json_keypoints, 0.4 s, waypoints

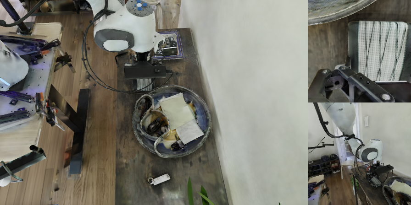R 550 -66 10, -1 1 -100, -100 0 1, 83. Camera 564 -526 700, 3 45 -89, 100 -6 0
{"arm": {"points": [551.2, -67.5, 130.4, 601.7, -66.6, 10.1, 499.1, -66.2, 10.7]}}

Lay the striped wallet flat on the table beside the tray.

{"arm": {"points": [553.5, -67.0, 127.2, 584.6, -66.8, 7.3, 522.7, -66.4, 7.2]}}
